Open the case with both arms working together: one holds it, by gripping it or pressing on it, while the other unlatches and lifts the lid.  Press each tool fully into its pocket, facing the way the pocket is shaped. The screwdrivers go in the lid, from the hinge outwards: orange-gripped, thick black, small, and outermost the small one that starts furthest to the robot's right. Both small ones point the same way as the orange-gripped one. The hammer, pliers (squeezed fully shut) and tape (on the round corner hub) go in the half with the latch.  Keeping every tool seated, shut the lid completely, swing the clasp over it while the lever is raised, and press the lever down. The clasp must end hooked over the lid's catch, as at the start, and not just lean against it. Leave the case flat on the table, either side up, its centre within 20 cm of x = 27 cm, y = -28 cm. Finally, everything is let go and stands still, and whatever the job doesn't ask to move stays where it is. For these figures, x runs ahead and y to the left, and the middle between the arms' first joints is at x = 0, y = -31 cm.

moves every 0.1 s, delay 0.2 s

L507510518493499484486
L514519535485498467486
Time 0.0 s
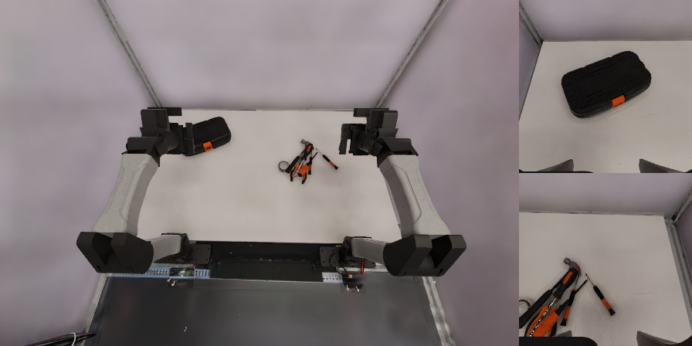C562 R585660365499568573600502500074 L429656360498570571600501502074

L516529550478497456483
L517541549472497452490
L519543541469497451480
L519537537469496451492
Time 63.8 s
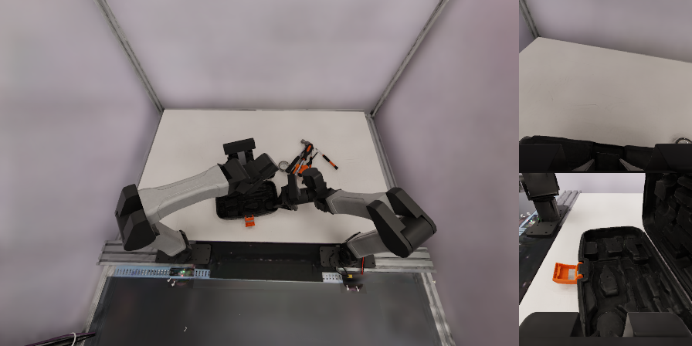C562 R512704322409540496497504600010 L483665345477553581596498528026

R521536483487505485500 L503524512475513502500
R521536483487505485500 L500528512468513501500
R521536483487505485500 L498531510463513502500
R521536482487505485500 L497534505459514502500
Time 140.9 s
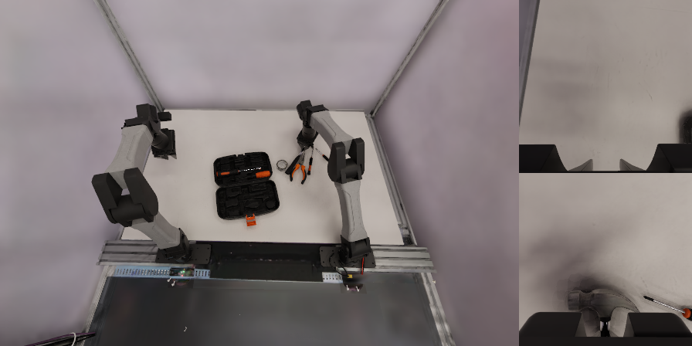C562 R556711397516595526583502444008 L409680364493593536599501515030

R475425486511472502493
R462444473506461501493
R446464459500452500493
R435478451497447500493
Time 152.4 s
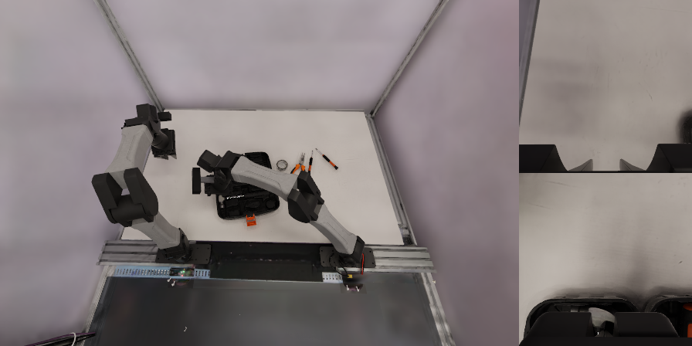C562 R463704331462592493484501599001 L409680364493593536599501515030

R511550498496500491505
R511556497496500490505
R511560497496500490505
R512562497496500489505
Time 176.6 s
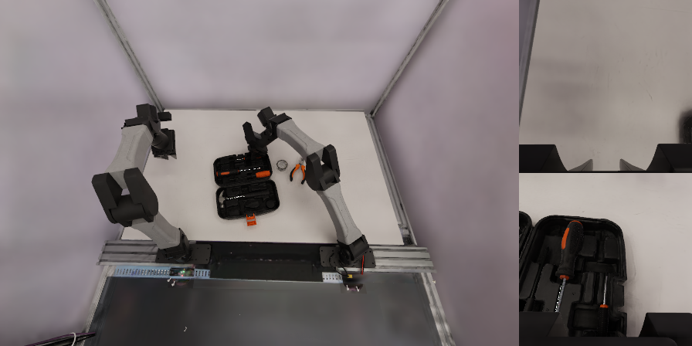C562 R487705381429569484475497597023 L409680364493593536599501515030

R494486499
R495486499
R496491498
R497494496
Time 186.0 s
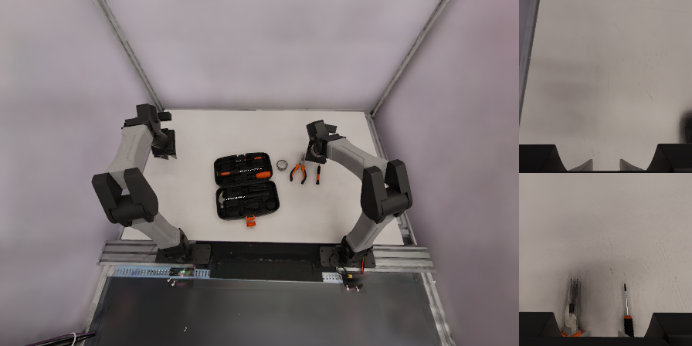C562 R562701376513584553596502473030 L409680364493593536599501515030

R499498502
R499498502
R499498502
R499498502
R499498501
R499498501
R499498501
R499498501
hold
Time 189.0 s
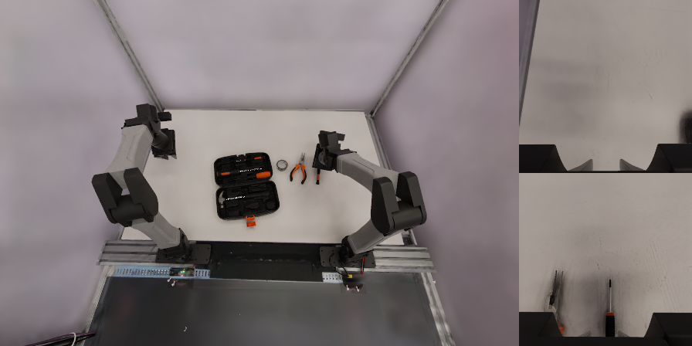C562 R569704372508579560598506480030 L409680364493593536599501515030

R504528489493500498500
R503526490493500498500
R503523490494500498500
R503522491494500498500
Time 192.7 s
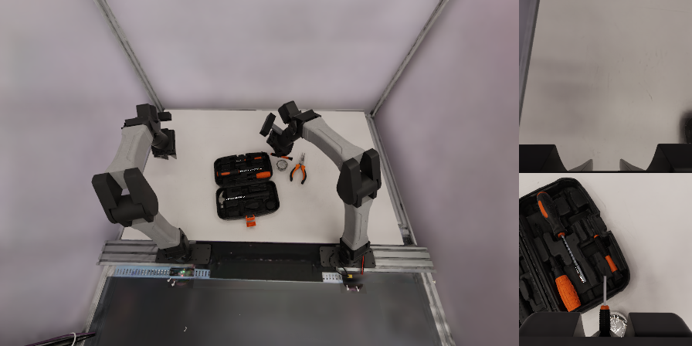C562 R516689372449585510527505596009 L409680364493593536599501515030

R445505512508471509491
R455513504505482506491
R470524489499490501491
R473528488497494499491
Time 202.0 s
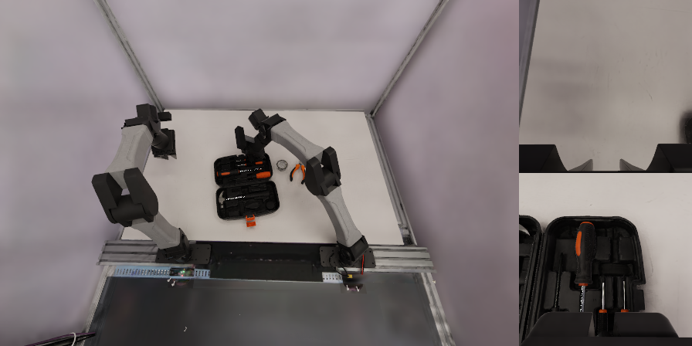C562 R488702372441580488483502599000 L409680364493593536599501515030

R501506499499500499505
R502513498498500498505
R502518497497500497505
R502523497496500497505
R504529497495500496505
R505535496495500494505
R508540495494500493505
R510541495494500492505
R510538494494500492505
R510537494494500492505
R511539493494500491505
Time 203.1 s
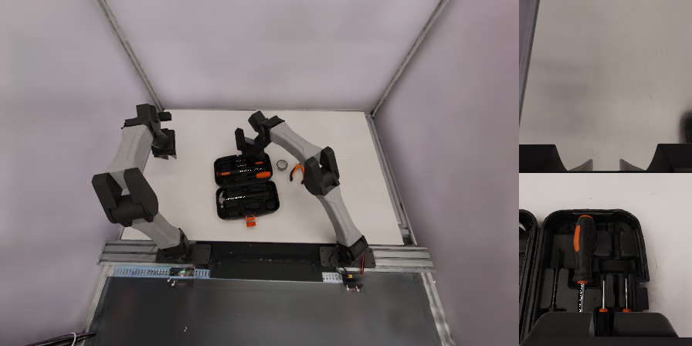C562 R488705372443581487483504599000 L409680364493593536599501515030

R512539492494500491505
R513540491493500491505
R514543490492500490505
R515545490492500490505
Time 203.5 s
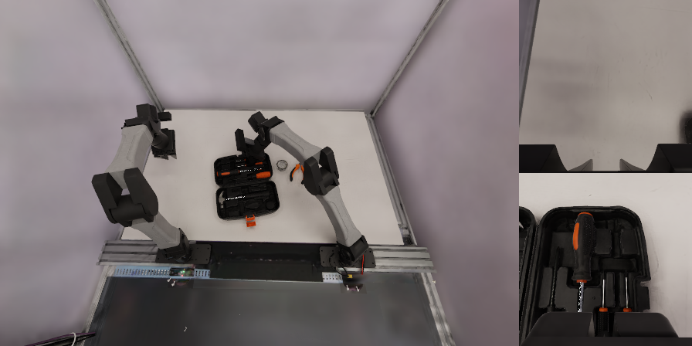C562 R489706372443581487483504599000 L409680364493593536599501515030

R515546489492500489505
R515546489492500489505
R515546489492500489505
R515546489492500489505
R515546489492500489505
R515546489492500489505
R515546489492500489505
R515546489492500489505
R515546489492500489505
R511523491495500493505
R507499493498500497505
R506478494500500500505
R504457495502500502505
R507441501505506502505
R508428509508513503505
R518438507502528498519
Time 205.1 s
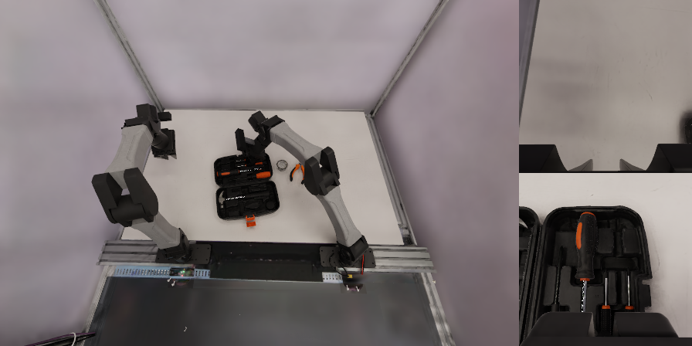C562 R490704371444582487484505599000 L409680364493593536599501515030

R528456501494541493519
R537479494487550489528
R543498489482555486515
R546508491481557486528
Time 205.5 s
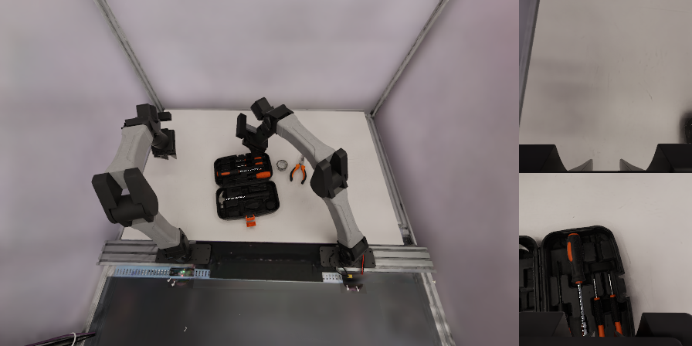C562 R493686374443582504507500600025 L409680364493593536599501515030

R545508496483558487516
R545505502487560490522
R544500505491561492510
R546499498494561493507
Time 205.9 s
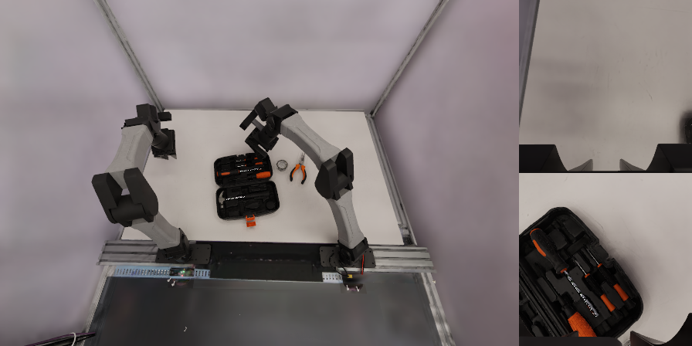C562 R504689374459590515556511582059 L409680364493593536599501515030

R548498493497562493500
R547498491500562495500
R543497497504562496500
R537498505506556499500
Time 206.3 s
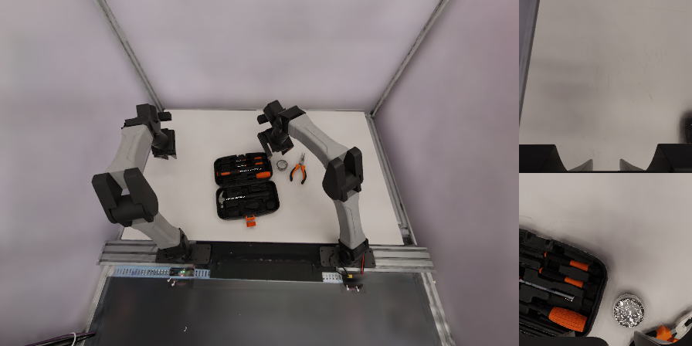C562 R519691372481595524592508538067 L409680364493593536599501515030

R532500509507550500500
R533507511508537501500
R535512511508527501500
R541519502504518500500
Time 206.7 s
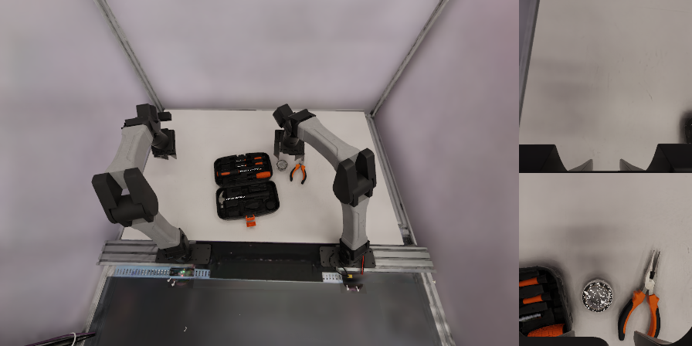C562 R532692371501595531599503488067 L409680364493593536599501515030

R545523496501513499500
R531515497501508500500
R515505501502504501500
R501496508504501502500
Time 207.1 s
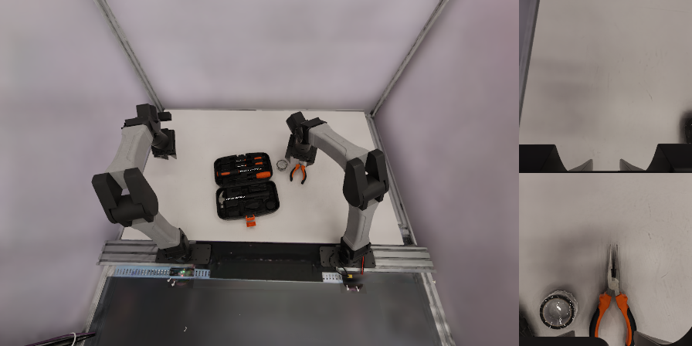C562 R546700368509595529595500470067 L409680364493593536599501515030

R497494507505500502500
R498495504503500501500
R498495503503500501500
R499496502
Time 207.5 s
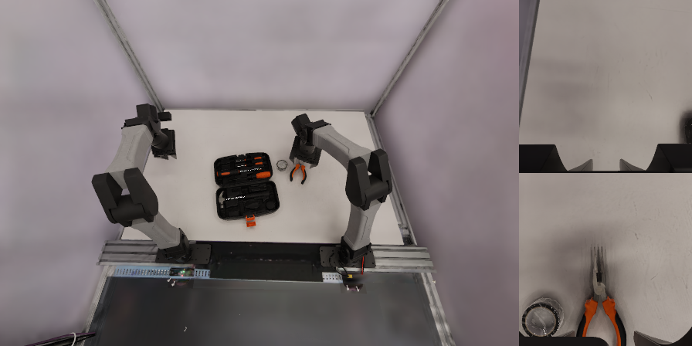C562 R549701369510595529594500467067 L409680364493593536599501515030

R499497501
hold
hold
R501502499
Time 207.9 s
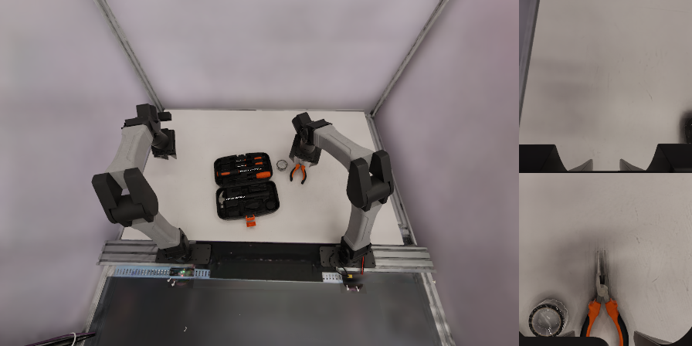C562 R549700370509594532594502467067 L409680364493593536599501515030

R501501499
R501502499
R500501499
R500501499
R500501499
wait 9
R499505511504498502500
R498509522509497503500
R498508522509497503500
R500509520506497503500
R503512516503498502500
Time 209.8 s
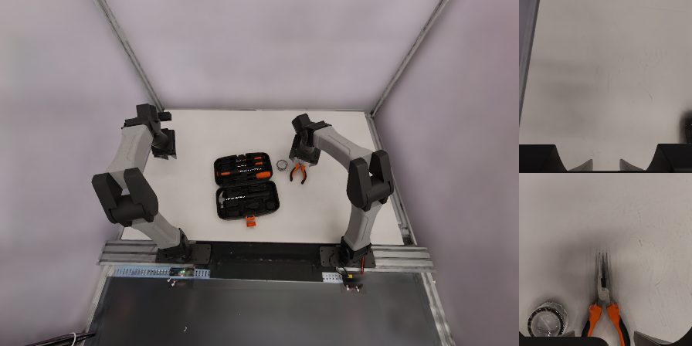C562 R549702371508594534595504468067 L409680364493593536599501515030

R504518510500498501500
R504524505497499500500
R504525503495499500500
R503525501495500500500
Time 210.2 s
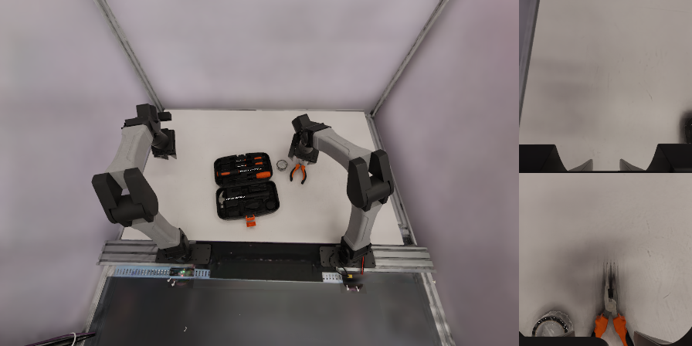C562 R548703375506592539596506471067 L409680364493593536599501515030

R503523499495500500500
R503520498495500500500
R502520498495500500500
R502521497495500500500
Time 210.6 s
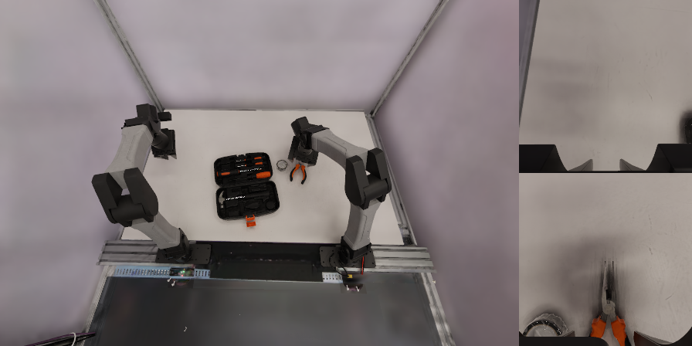C562 R548707374507593537596504471067 L409680364493593536599501515030

R502521496495500500500
R502518498496500500500
R501516500496500501500
R501514502497501501500
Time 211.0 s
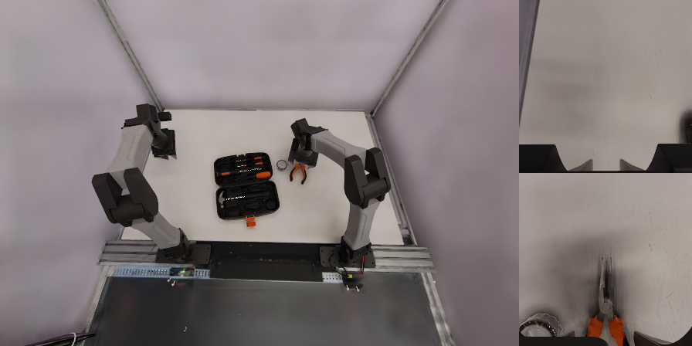C562 R549709373508593535596503471067 L409680364493593536599501515030

R501513502497501501500
R501513502
R501512502
R500510502
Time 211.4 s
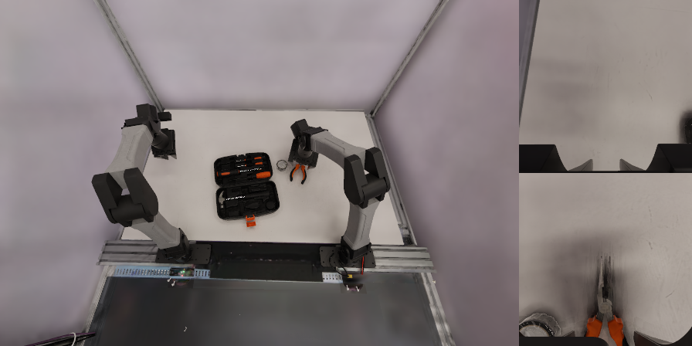C562 R549710372508594534596502471067 L409680364493593536599501515030

R499505502
R499500503
R499498503
R499498502
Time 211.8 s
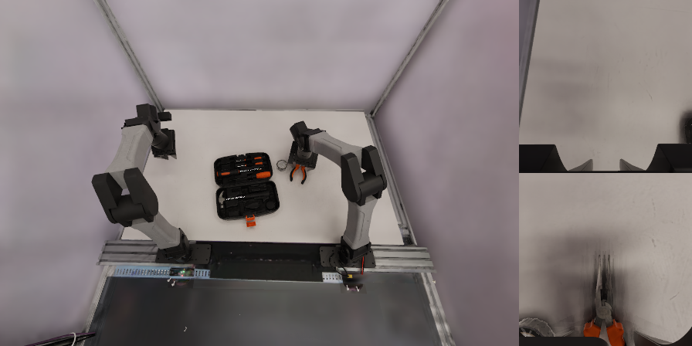C562 R549713372509594532596501471067 L409680364493593536599501515030

R499498502
R499498501
R499498501
R500498501
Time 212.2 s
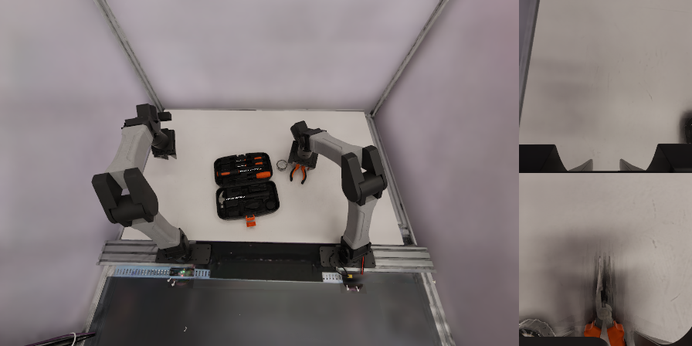C562 R549713372508594532596502471067 L409680364493593536599501515030

R500498501
R500498501
R500498501
R500498501
R500498501
R500498501
R500498501
R499498501
R499498501
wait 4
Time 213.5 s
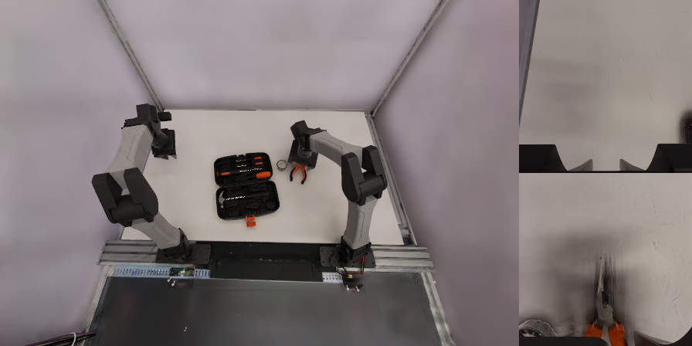C562 R549713373508594532596502471067 L409680364493593536599501515030

R503501492497500498460
R506502484493500497460
R507483482492500497460
R507464480491500497461
R505447487495500498461
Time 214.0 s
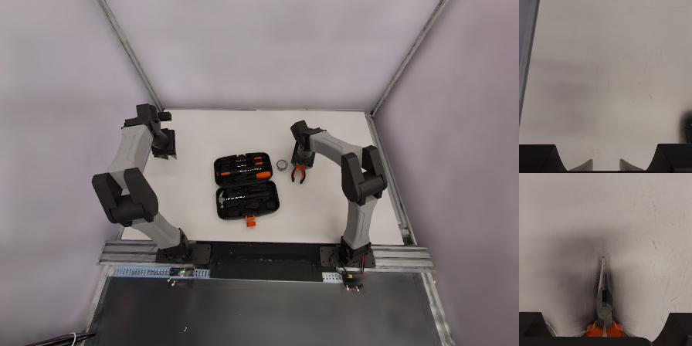C562 R549713372508595531596501471040 L409680364493593536599501515030

R502437493498500499461
R496437494501492501490
R491439494502484501490
R481455481501471501490
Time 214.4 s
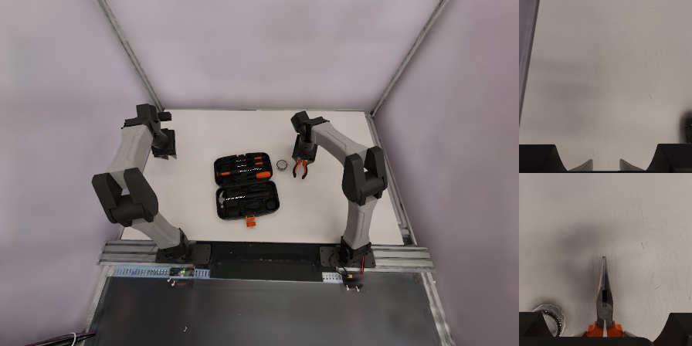C562 R549700373509595529596499471039 L409680364493593536599501515030

R471470470499460500490
R460485457496451499490
R454493451495447498490
R456499450495446498490
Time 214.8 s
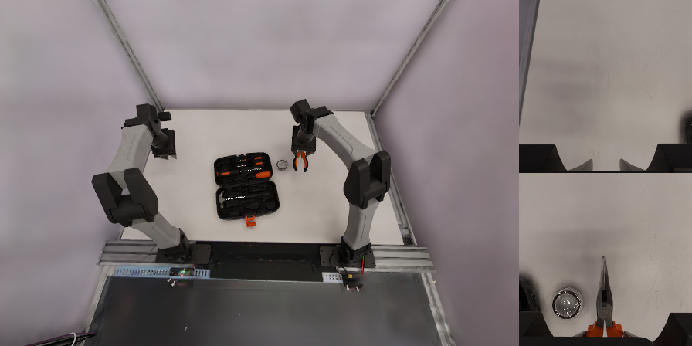C562 R543687372500594534600502495039 L409680364493593536599501515030

R458501452495446498490
R458499457498446499490
R457498459499446500490
R457499458501446501490
